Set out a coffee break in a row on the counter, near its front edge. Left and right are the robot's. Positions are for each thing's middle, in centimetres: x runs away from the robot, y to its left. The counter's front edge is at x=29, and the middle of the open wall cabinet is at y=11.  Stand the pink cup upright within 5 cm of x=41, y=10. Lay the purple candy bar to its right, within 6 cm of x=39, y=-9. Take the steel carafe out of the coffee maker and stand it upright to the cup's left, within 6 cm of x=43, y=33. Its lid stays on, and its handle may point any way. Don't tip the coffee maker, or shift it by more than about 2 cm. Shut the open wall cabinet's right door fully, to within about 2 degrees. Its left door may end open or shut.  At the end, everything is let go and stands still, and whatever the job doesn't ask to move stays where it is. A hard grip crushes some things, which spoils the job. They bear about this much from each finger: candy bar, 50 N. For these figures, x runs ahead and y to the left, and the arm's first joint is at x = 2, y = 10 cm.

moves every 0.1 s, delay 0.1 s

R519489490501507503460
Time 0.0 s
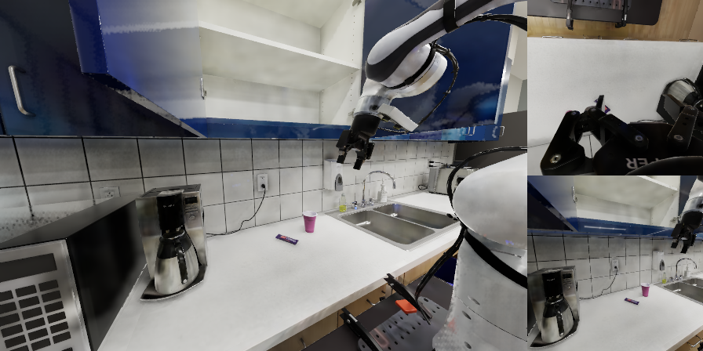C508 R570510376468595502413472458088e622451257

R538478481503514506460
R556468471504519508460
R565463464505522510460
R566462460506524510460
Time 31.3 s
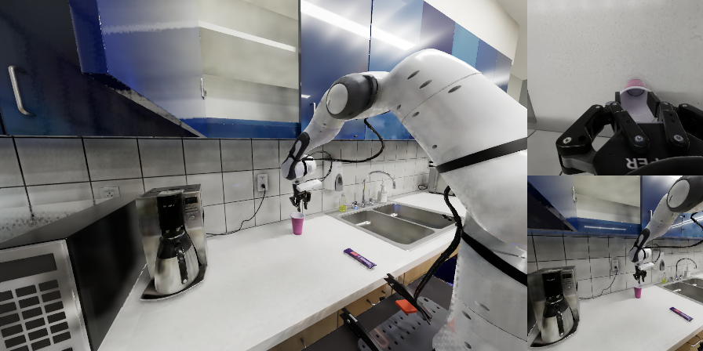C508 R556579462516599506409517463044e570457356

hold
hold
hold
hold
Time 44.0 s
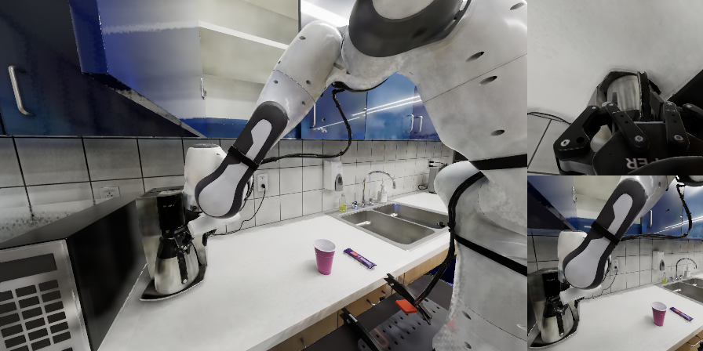C508 R439571366475594522433500425052e549449320

R488505498
R490505498
R491505497
R492505497
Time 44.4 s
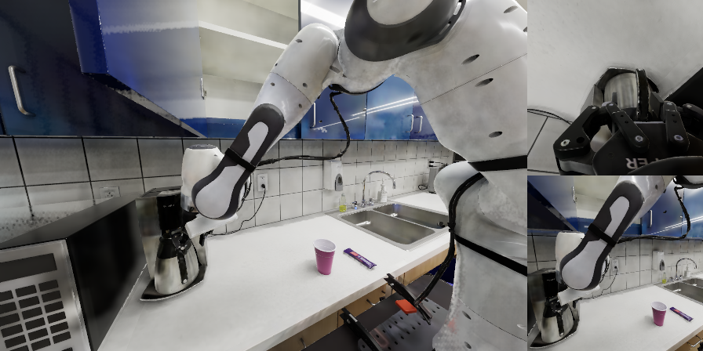C508 R437571366474594523434500424052e548451321

R493505497
R495504498
R498502499
hold
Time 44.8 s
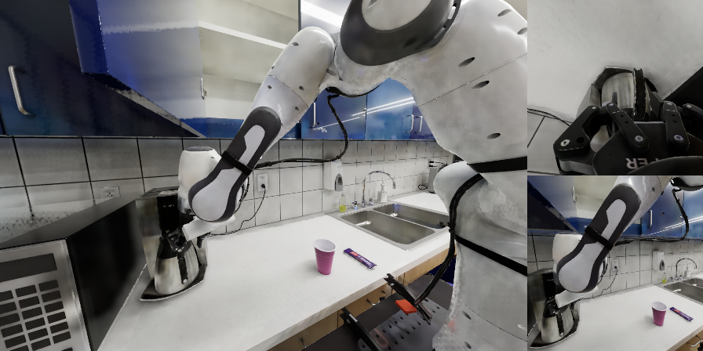C508 R435573366474594523435501424052e546452321

R502499500
R502498500
R503499500
R503499500
R503499500
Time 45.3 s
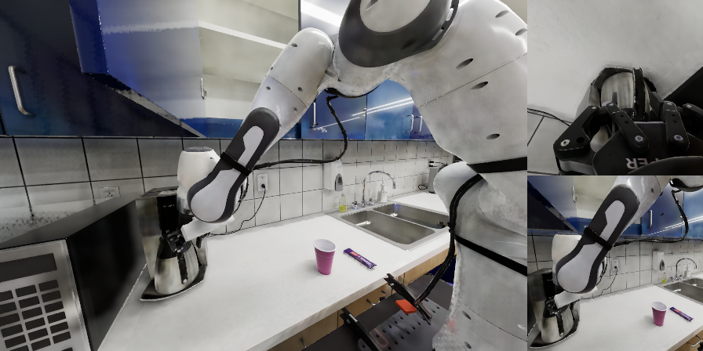C508 R435573366474594523435501424052e546452321

R502498500
R502498500
R501498500
R501498500
R501498500
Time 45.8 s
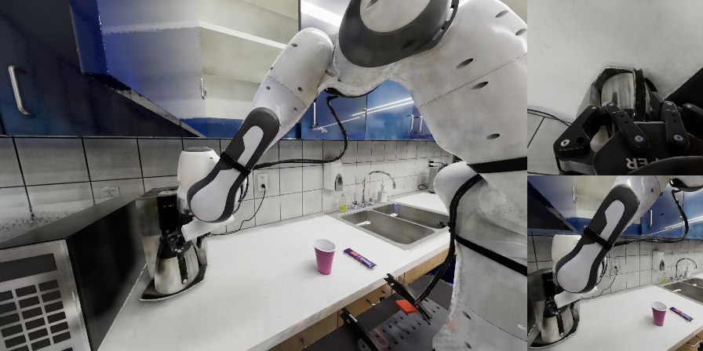C508 R435573366475594522435501424052e546452321

R501498500
hold
hold
hold
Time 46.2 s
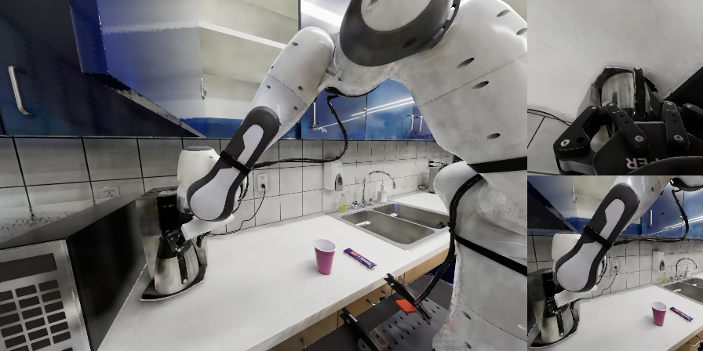C508 R435572366475594522435501424052e546452321

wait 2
R491504498503506502500
R482507497505512505500
R475510495506515506500
R470512496506515507500
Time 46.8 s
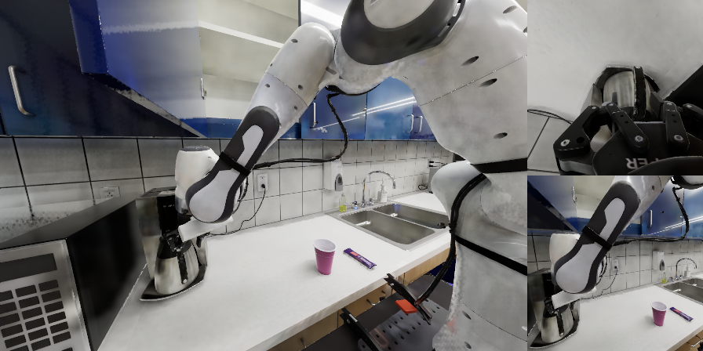C508 R434572365475593526430501428052e545452318

R473512499506512506500
R477511504505509506500
R482509507504505504500
R486506507503503504500
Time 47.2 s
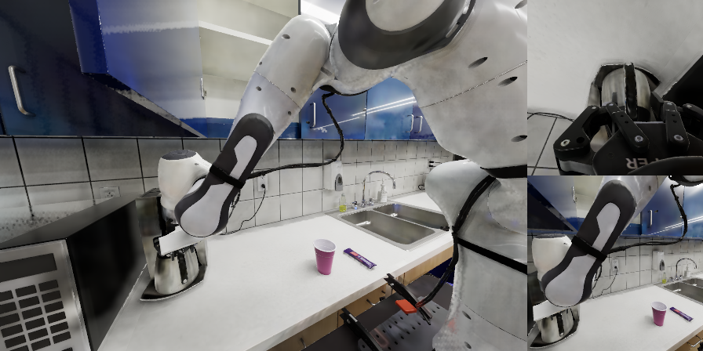C508 R430574363476592532423502437052e541455313

R488505507502502503500
R490505505502501503500
R490505504502501503500
R491506503502501503500
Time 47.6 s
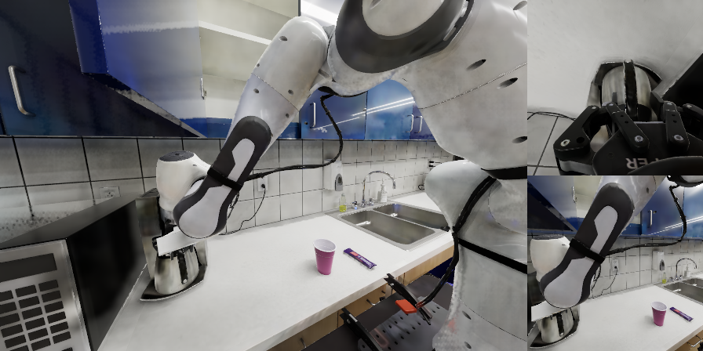C508 R429574364476591533422502438052e540456313

R492506503
R494505502
R496502501
R498499500
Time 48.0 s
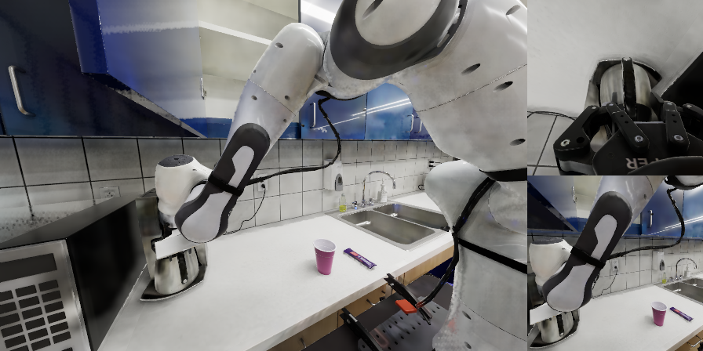C508 R427576365474590535421501438052e538457313

R500498500
R501498500
R502498500
R502499499
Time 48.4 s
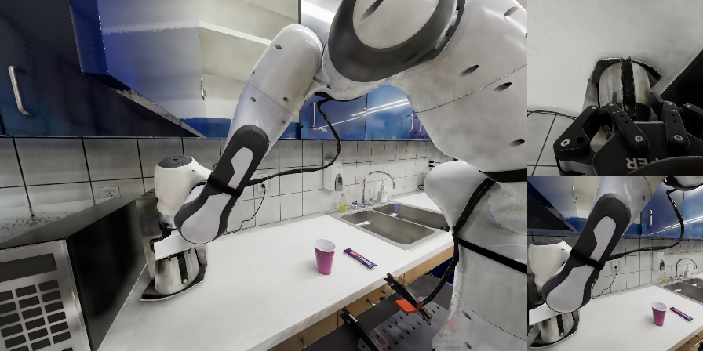C508 R426576365473590535421501438052e538458313

R502499499
R502499499
R502499499
R502499499
R502499499
R502499499
R502499499
R502499500
R502499500
R502499500
R502500499
R502500500
R502500500
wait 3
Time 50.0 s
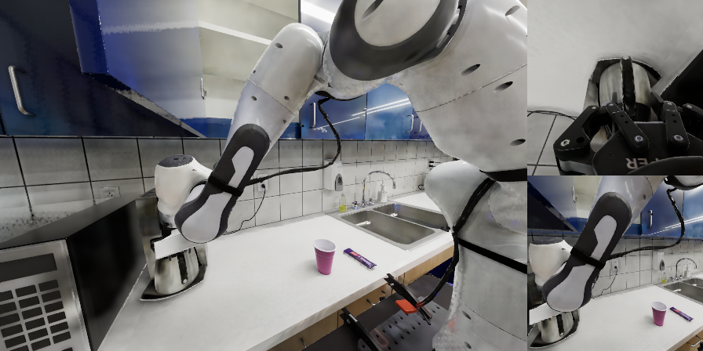C508 R426575365473590535421501438052e538458314

hold
R494505509497498497500
R489510517494497495500
R483513523492496494500
R477516527492496494500
R474517523494497496500
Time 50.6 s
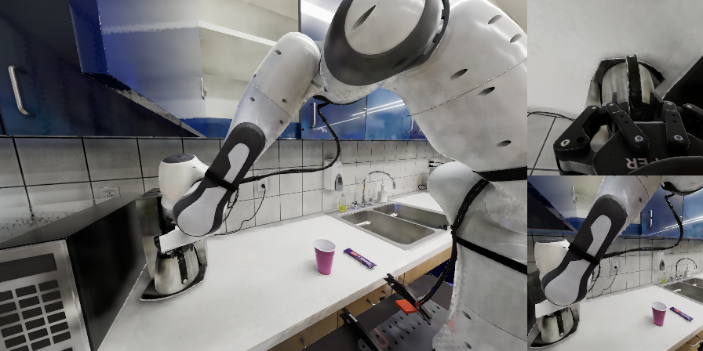C508 R426576369476592531423502437052e538459317

R473518517495498497500
R475518510496499499500
R477516506497499499500
R481512504
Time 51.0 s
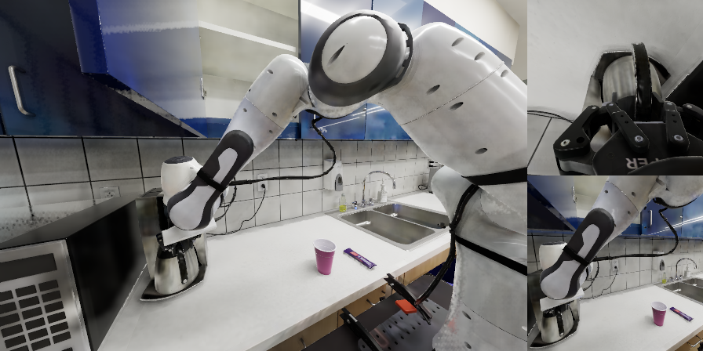C508 R423579375478593529424502436052e535464322

R484509503
R487507502
R489506501497500500500
R491507500497500500494
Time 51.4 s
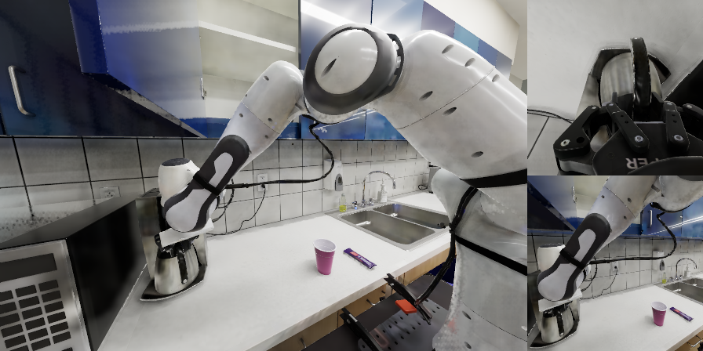C508 R420580376478593529424502435052e533466323

R491507499497500499494
R492507500498500499490
R494505501499500500495
R496503501499500500489
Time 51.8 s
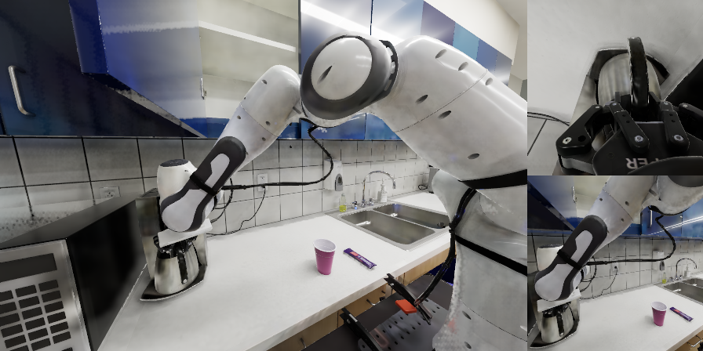C508 R419581376479594527424501435043e532468324

R499501500500500500494
R500499500500500500461
R500498502500500501467
R500498502500500501468
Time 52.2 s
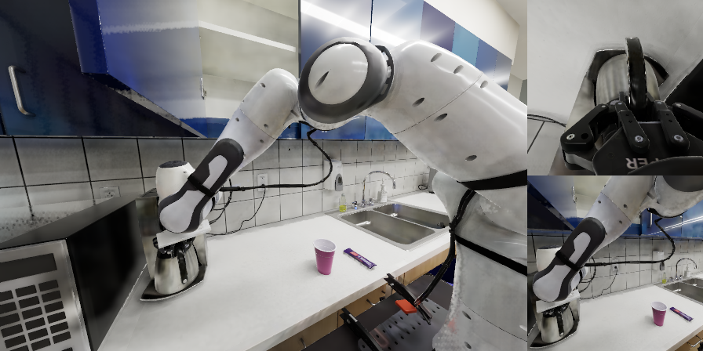C508 R418582376480594526424501435027e531469324

R499498503501499501478
R499497503501499501480
R499497503501499501480
R499497503501499501480
R499497503
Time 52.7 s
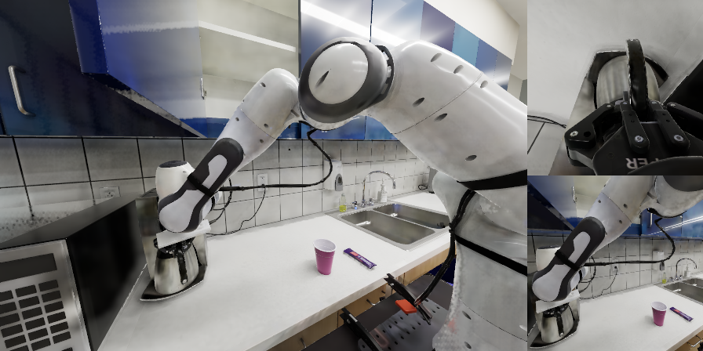C508 R419582375480595525424501435020e532469324

R499497503
R499497503
R499497503
R502494497
R504491491
R505489489
R506487486
R506487486
R506487486
R506487486
R506488486
R506488489
R506490495
